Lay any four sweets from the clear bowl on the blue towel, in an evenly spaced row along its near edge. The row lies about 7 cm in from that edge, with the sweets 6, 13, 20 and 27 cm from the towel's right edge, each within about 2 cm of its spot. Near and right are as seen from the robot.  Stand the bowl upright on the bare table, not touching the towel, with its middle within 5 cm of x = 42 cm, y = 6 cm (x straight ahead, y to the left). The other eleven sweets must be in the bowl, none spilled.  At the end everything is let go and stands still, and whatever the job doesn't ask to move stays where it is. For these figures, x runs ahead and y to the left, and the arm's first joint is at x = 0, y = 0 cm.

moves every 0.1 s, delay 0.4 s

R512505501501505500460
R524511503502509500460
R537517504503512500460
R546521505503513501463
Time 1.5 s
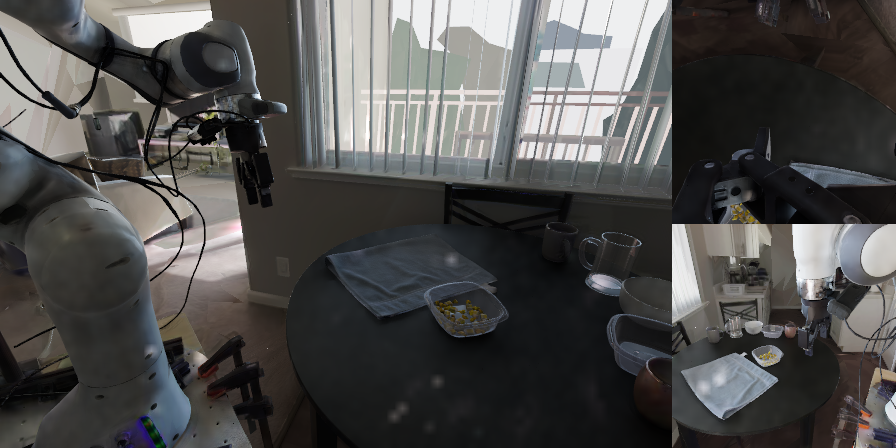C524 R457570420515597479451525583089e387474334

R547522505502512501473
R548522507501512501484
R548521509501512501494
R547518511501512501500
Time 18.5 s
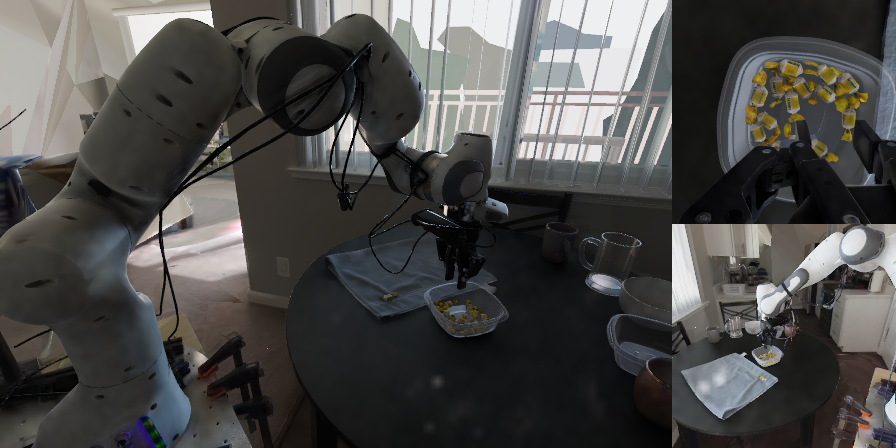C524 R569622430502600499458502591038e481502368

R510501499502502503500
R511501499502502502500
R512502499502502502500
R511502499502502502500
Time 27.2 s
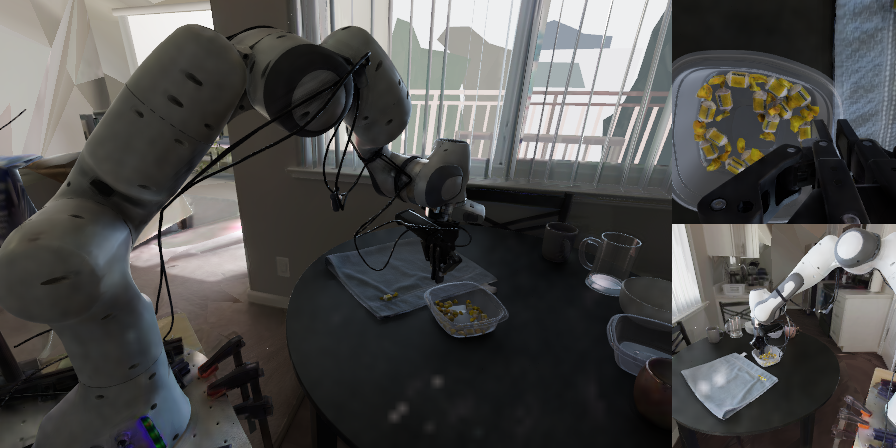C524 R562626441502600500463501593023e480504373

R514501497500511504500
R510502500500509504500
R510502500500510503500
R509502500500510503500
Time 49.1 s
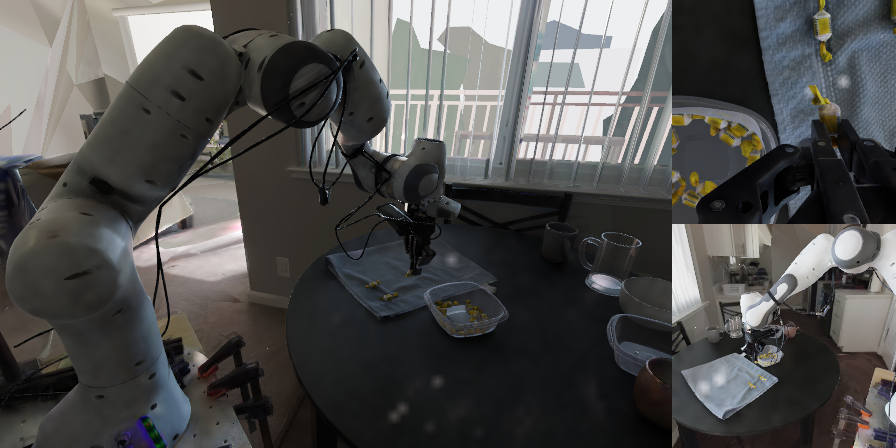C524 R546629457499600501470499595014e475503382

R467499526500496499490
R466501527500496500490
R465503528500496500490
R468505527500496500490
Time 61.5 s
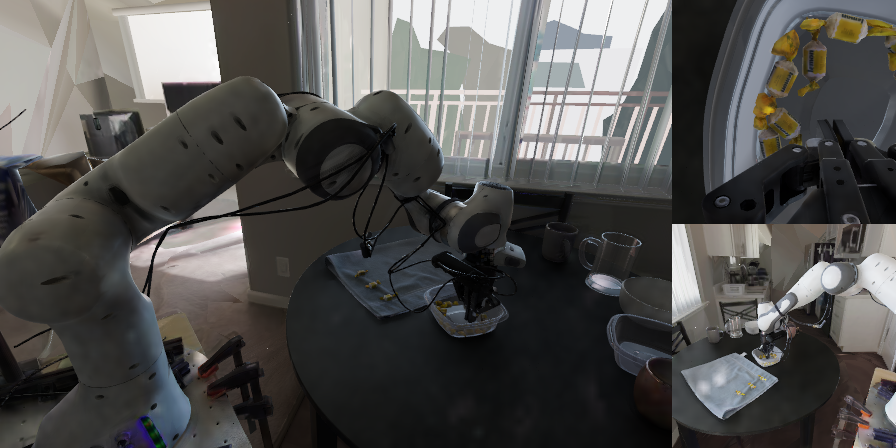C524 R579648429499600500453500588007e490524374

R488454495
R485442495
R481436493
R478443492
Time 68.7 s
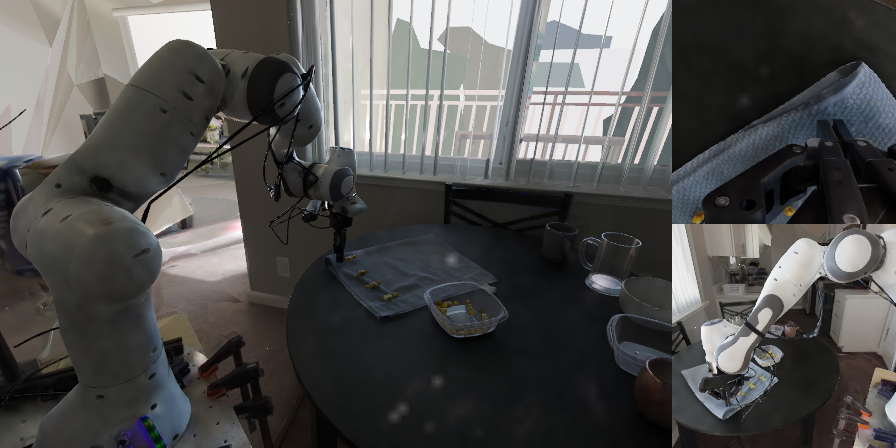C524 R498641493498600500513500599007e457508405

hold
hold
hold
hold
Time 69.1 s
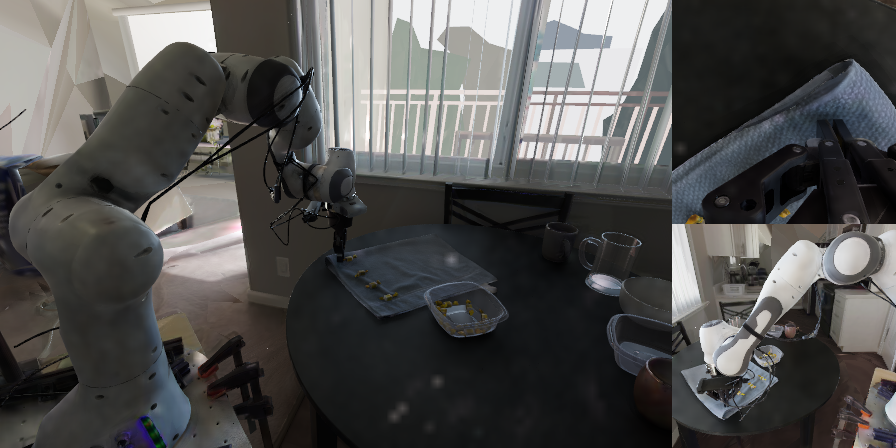C524 R498642495499600501515500599007e457509406

hold
hold
hold
hold
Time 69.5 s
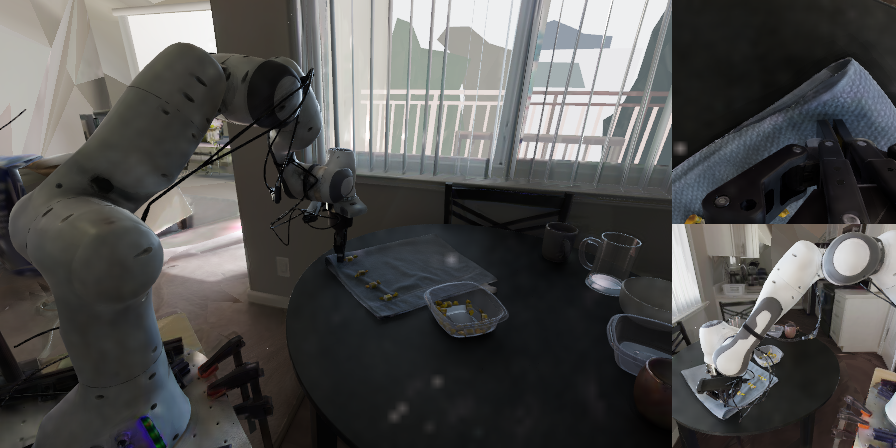C524 R499642495499600501515499599007e457509406

hold
R499499499499500500514
R499499498499500500513
R499499497499500500513
R498499497
R498486495
R498473494
R506457487499499500524
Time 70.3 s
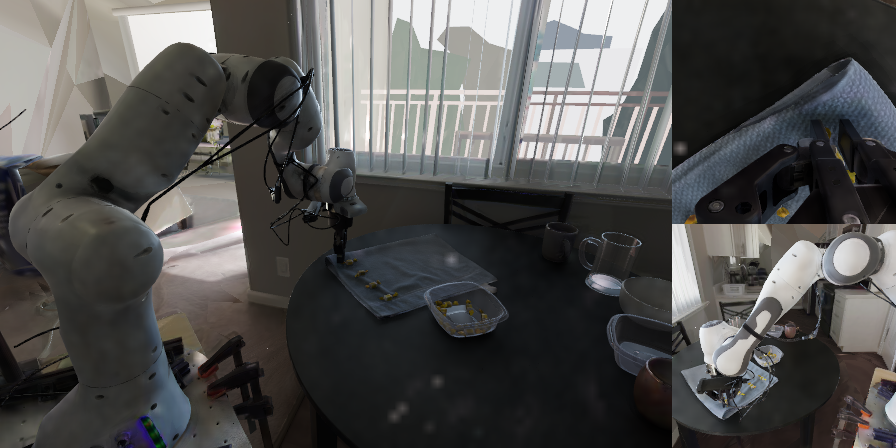C524 R499642495499600501515499599020e457509406

R513444479498499500524
R523451469497497501521
R530463462496495501511
R530479462495494502500
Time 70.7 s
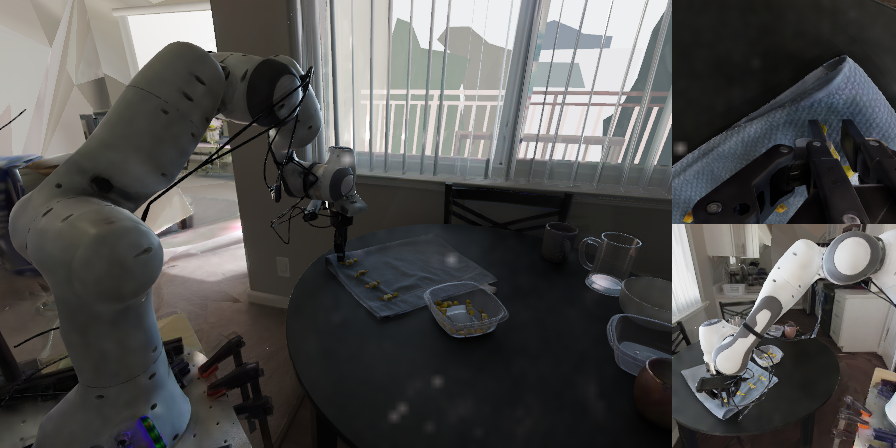C524 R499639496500600502515498599023e457507405

R531491463495493502500
R532498465494493502500
R532499469495493501500
R536499471495493501500
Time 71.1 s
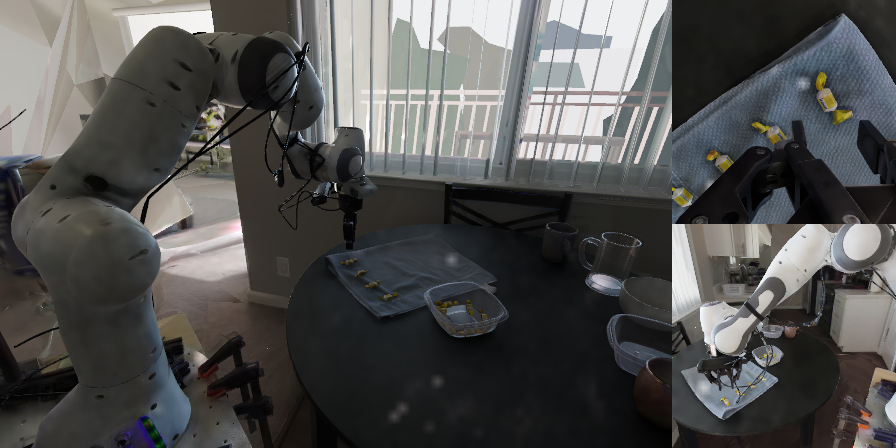C524 R509626490501600500513500599044e457501400

R539499473495492501500
R539500475495493501500
R541502475494493500500
R543504475494492500500
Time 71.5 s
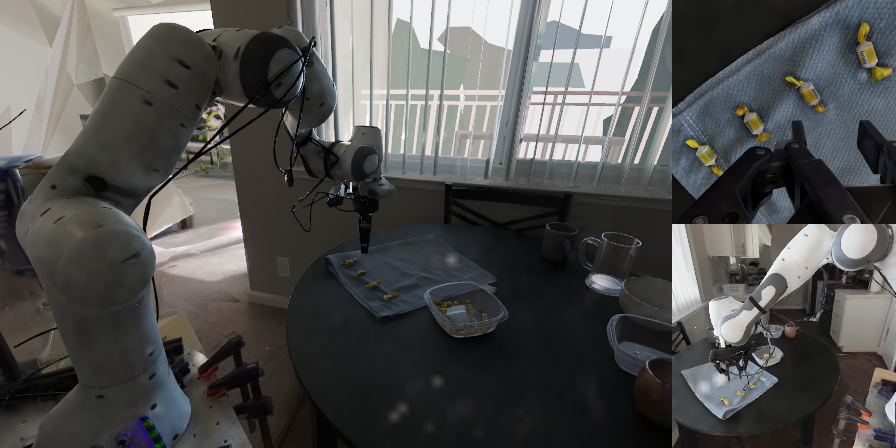C524 R519626481500600497509503600044e461501397

R541505476494492500500
R543505476494492500500
R545505475494492500500
R543504476494493500500
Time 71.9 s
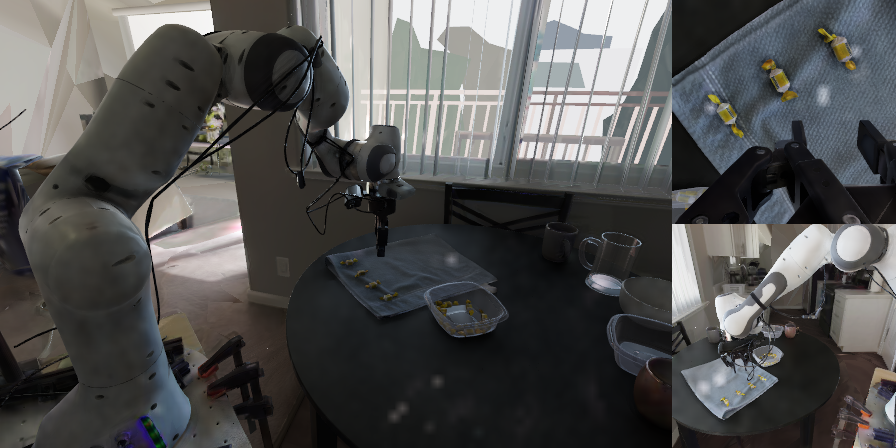C524 R530625473500600494504506600044e464502395

R544504476494493500500
R545504475494492500500
R544504476495492500500
R544504476495493500500
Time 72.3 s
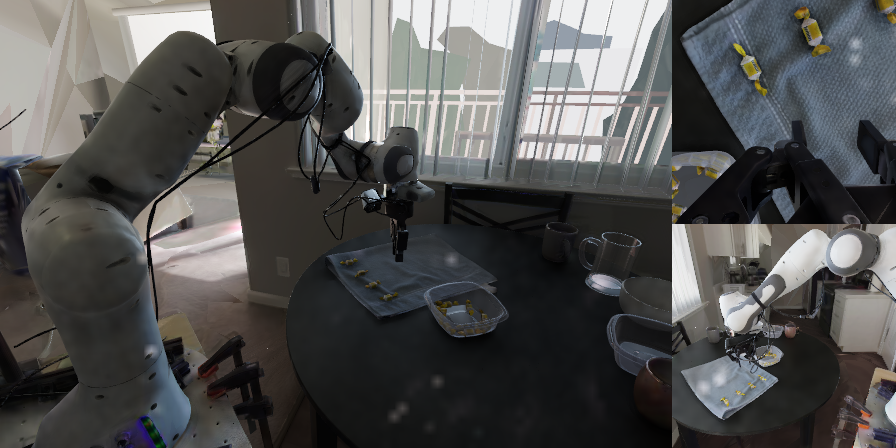C524 R542625467501599490499510599044e468506394

R541504478495493500500
R537504480495493501500
R531504484495494501500
R526503487494493500500
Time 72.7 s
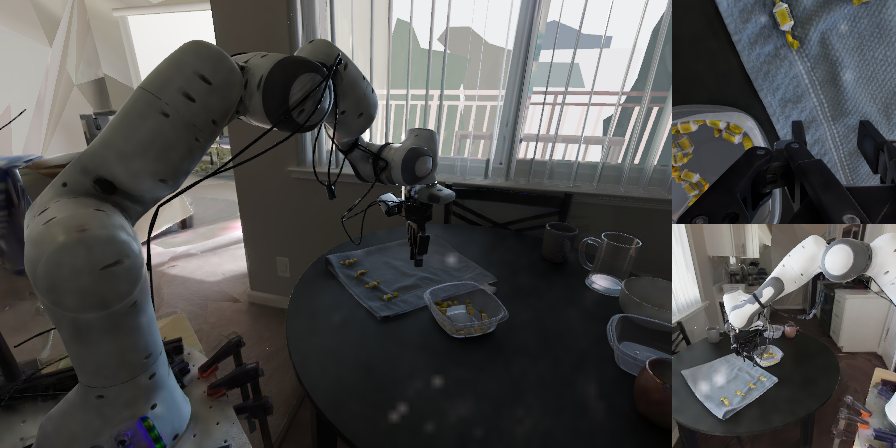C524 R553626460502599487494513599044e472510393

R523503488493492500500
R517502491494493500500
R516502492494494500500
R515502491495494500500
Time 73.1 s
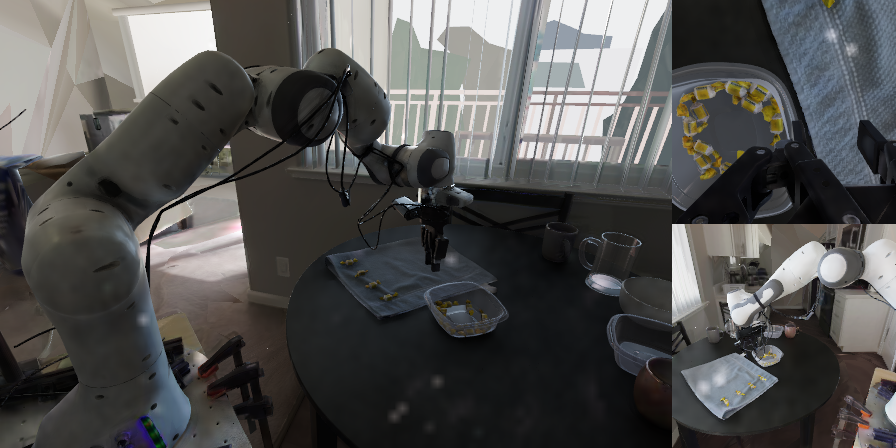C524 R562626455502599485489516598044e476515392

R515502491494493500500
R515502490494493499500
R515501490494493499500
R515501490494493499500
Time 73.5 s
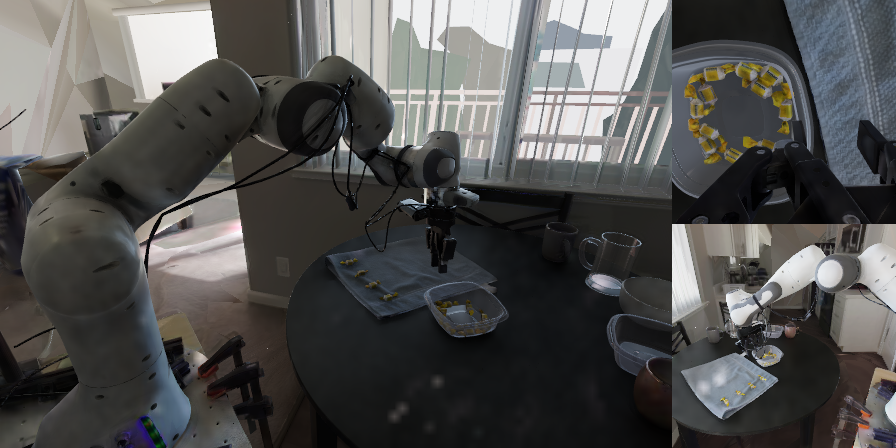C524 R565626454503598481485519597044e477518393

R513501491495494500500
R511501493495496500500
R508501494496497500500
R507501494496498500500
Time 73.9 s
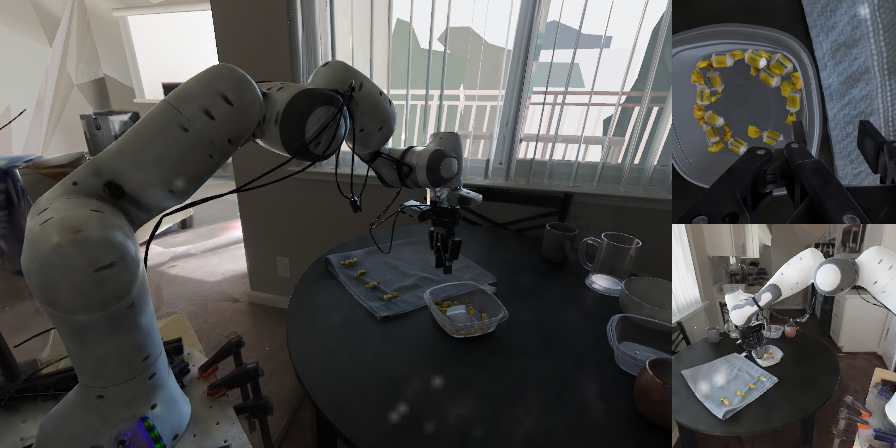C524 R567627452504598479480522596044e478520393

R506501494497498500500
R506500494497498500500
R505500496497498499500
R504501497
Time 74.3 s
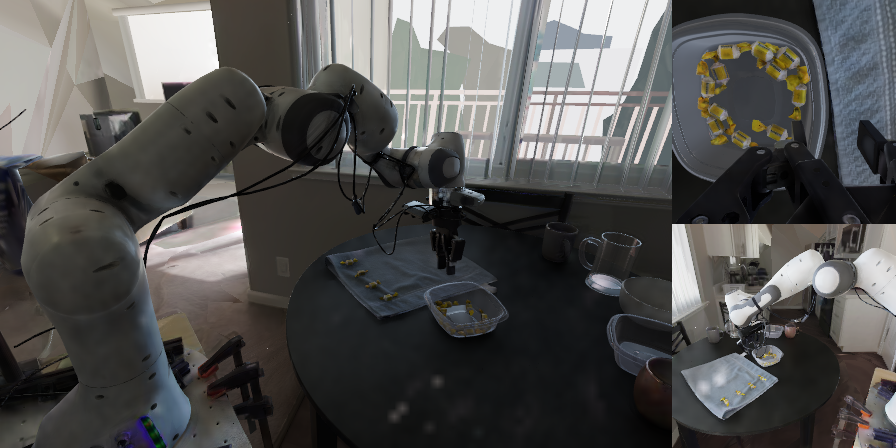C524 R568627452504597478478522595044e478521393

R502501499
hold
hold
hold
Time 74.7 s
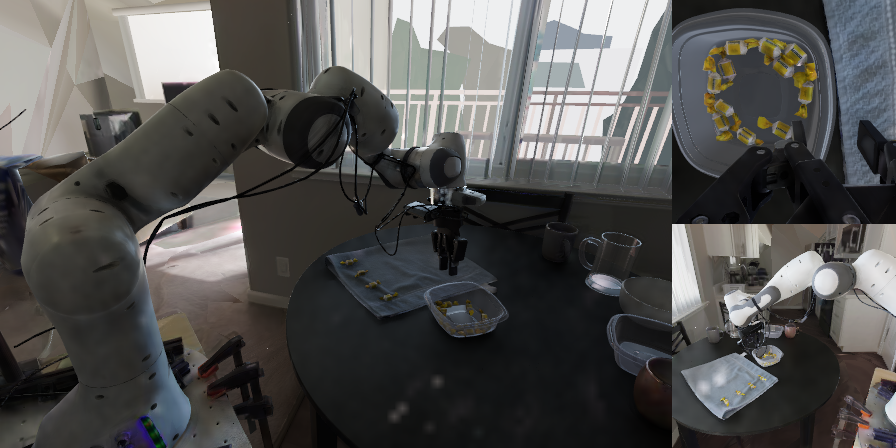C524 R570627451505597475477525594044e479523394

hold
hold
hold
hold
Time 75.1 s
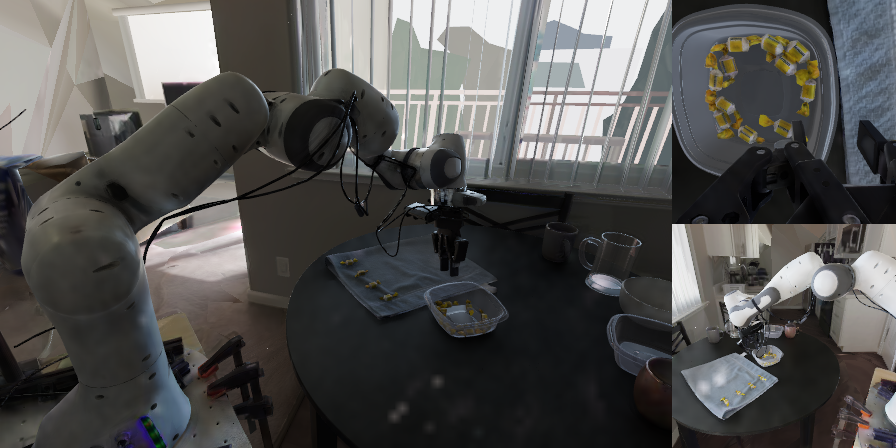C524 R570627451506597475476526594044e479524394

R501507500
R503514500
R504527500
R506537500
R506539500
R507536501
R507525503502500498460
R507514504503500498460
R507507505503500498460
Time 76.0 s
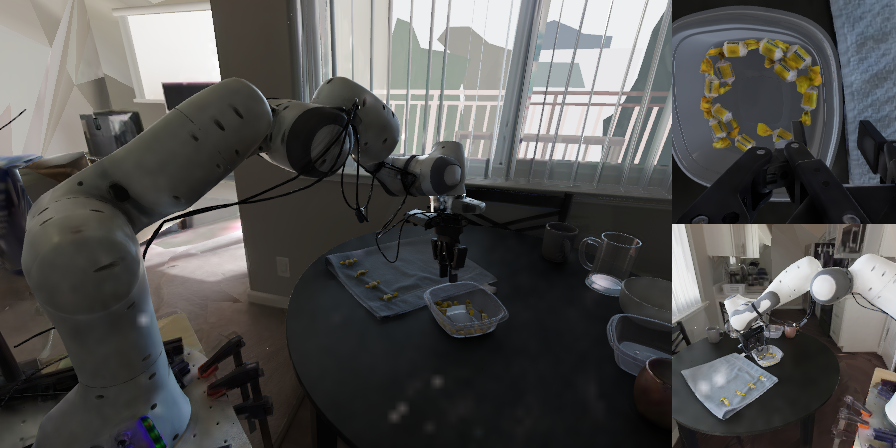C524 R570635449504596473476527593044e480527395

R507503505503500498470
R506502505502500498480
R506502505502500499484
R505502505502500499484
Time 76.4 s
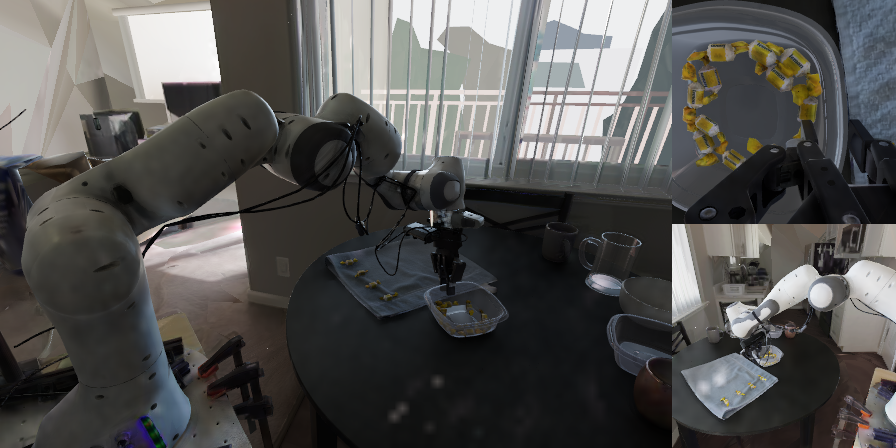C524 R570641449504596473476527593020e481532395

R505503504502500499484
R501497501
R497490498
R496482497
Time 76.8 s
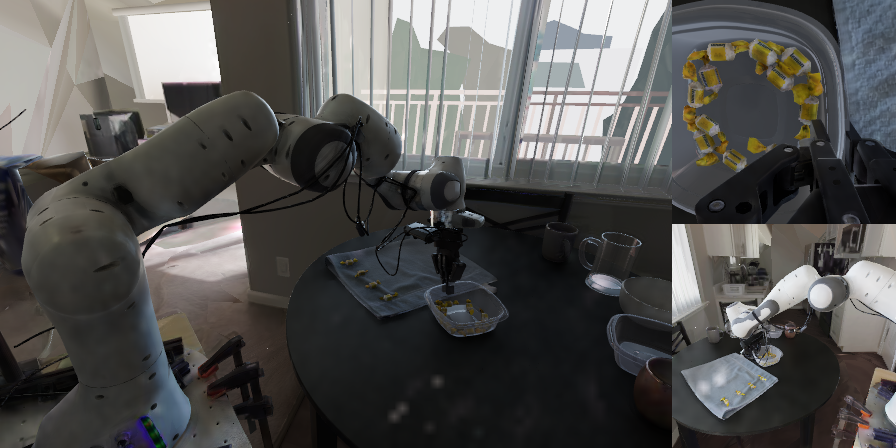C524 R571641449504596474476527593016e481532395

R495474496
R493470495
R492468494
R489475492
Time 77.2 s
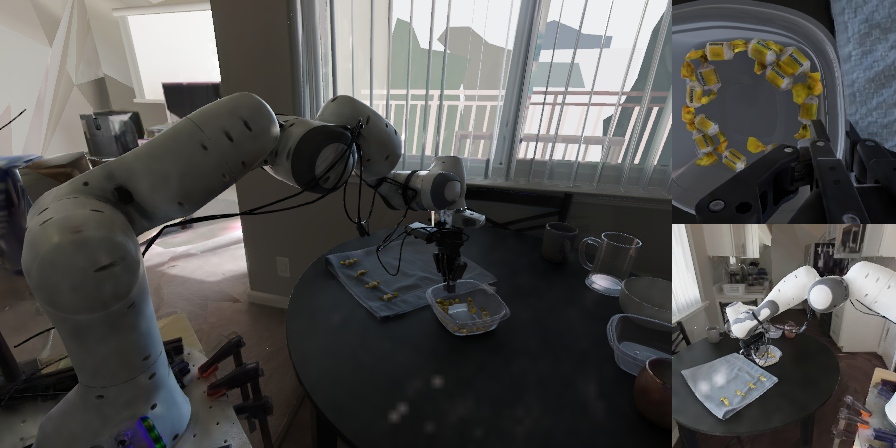C524 R572640450506597475476526594016e481532395

R487483490499500503490
R485489489498500504490
R485492489498500504490
R486492490498500504490
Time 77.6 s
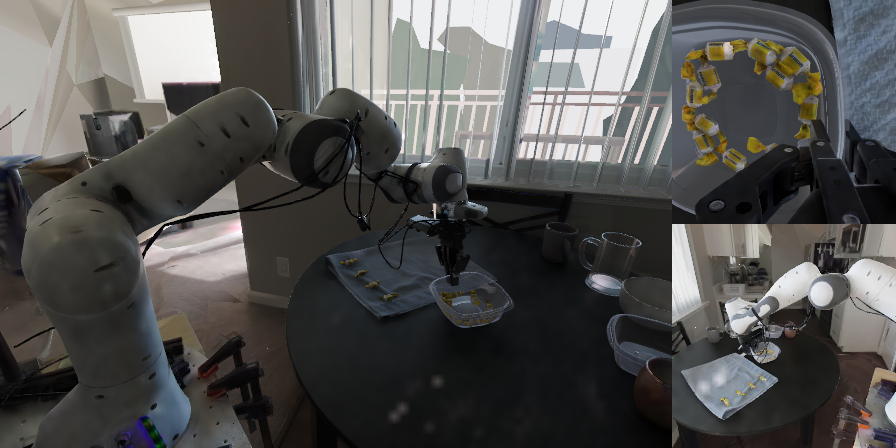C524 R574634452508597477477525594016e481530395

R487492490498500503490
R487492491499501503490
R488495493499501503490
R490500494
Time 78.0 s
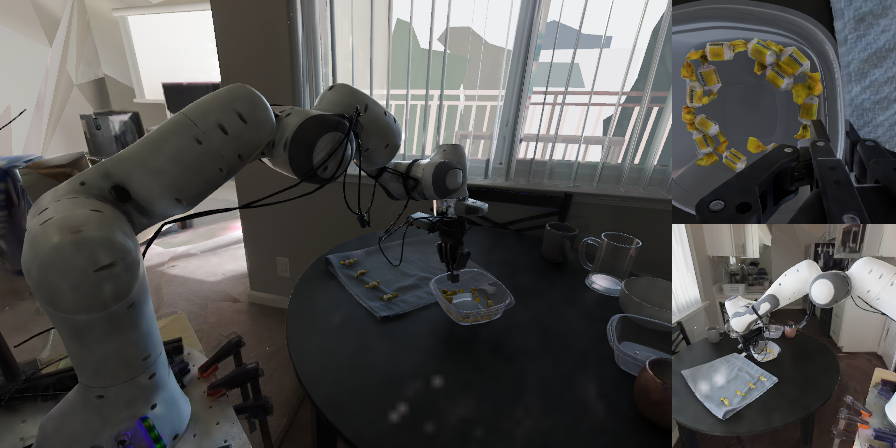C524 R573633451508597476477525594016e480528395

R493503497
R497505499
R499505501
R502503502
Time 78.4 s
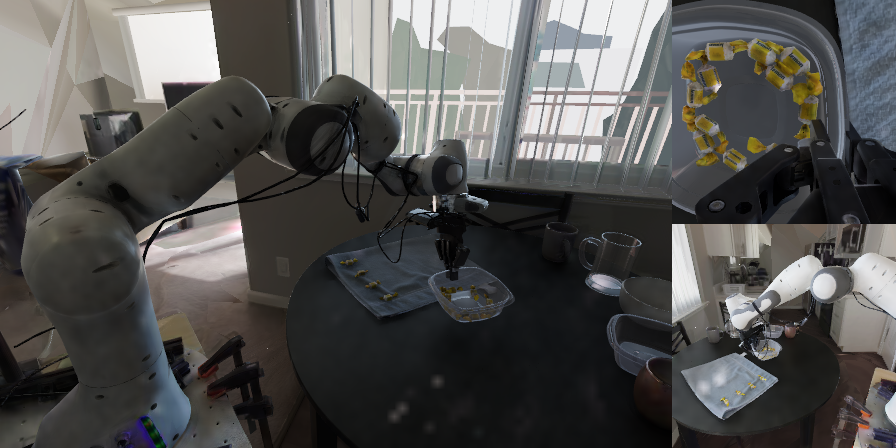C524 R571630449506597475477526594016e480525394

R503501503
R503501503
R503501503
R503501504
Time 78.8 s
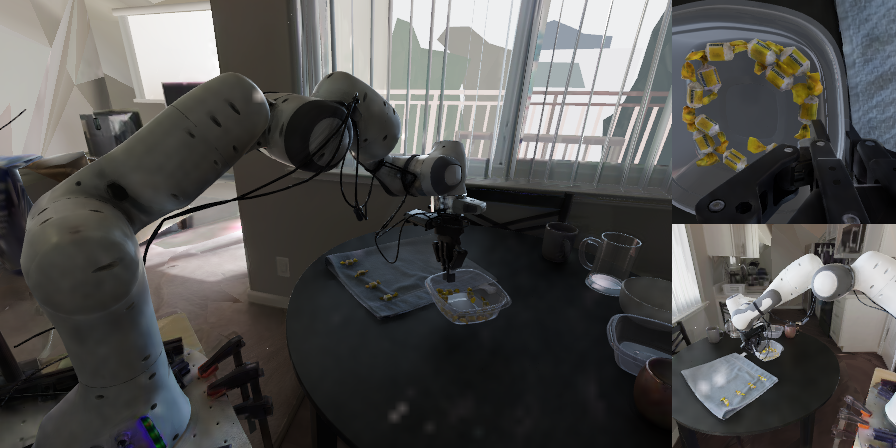C524 R569631448505597474476526594016e479524393

R503501503
R504501503
R504501503
R503501503
R502502502
R502503501
R502504501
R501503501
R501502501
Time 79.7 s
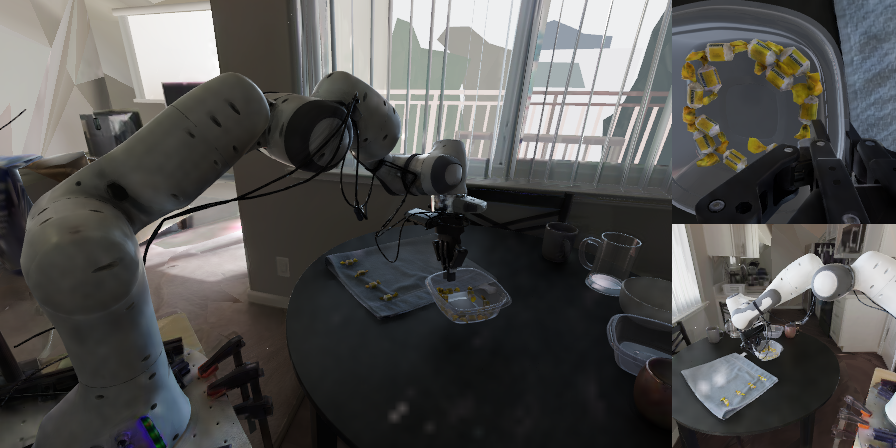C524 R570630449505597475477525594016e479524393

hold
hold
R492499499
R483499497
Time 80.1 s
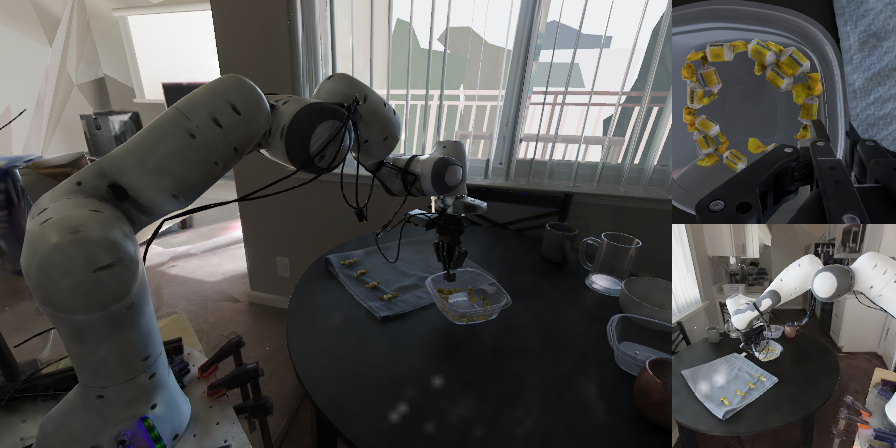C524 R570632449505597475477525594016e480524394

R468499494
R454497490
R453493488
R447489484
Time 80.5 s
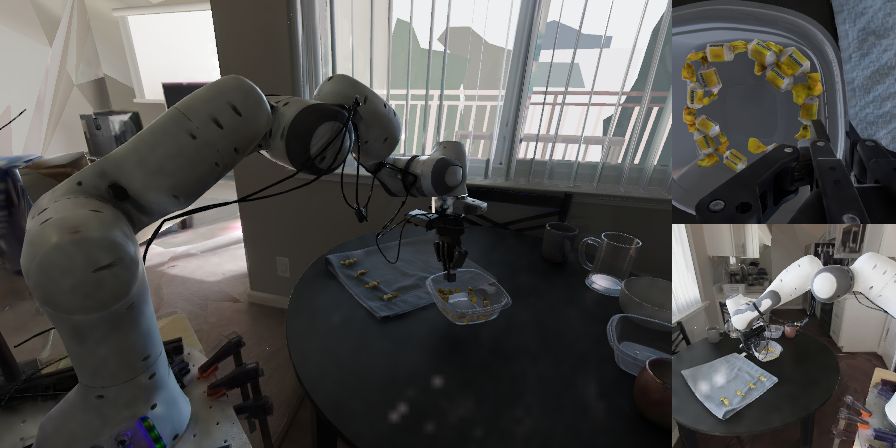C524 R570632450505597476477525594016e479524394

R443487481
R444488479
R441488477497498499490
R440489476497498499490
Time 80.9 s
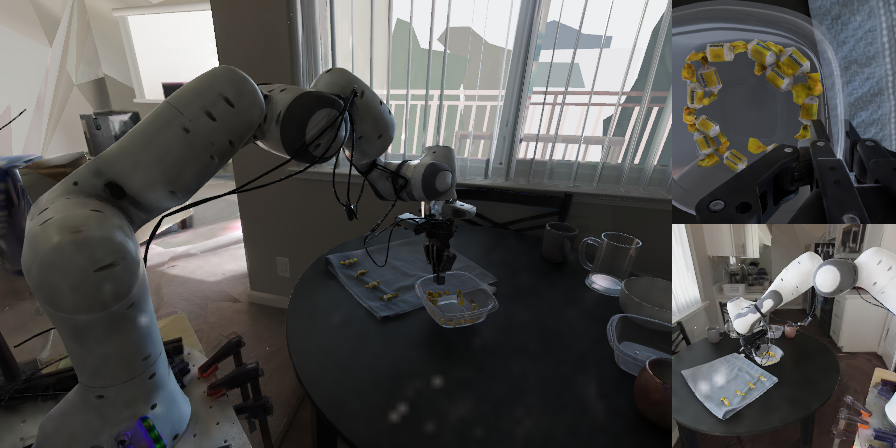C524 R561634451505597477477523595016e477518393

R443489476497498499490
R442489476
R441489476
R445489476
